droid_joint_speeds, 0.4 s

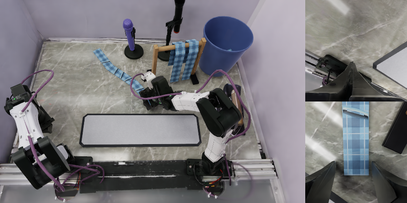R joints 39 104 51 8 -2 0, 332 -37 22, 54 47 -70, 64 -77 -1, 66. L joints 34 61 44 -64 -2 -10, 124 390 92, 12 11 -99, 70 -72 0, 0. Camera -217 -6 980, 49 -4 -87, 1 -100 6

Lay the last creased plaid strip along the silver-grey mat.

[0.00, 0.00, 0.00, -0.01, 0.00, 0.00, 0.25, 0.00, 0.00, 0.00, 0.00, 0.00, 0.00, 1.00]
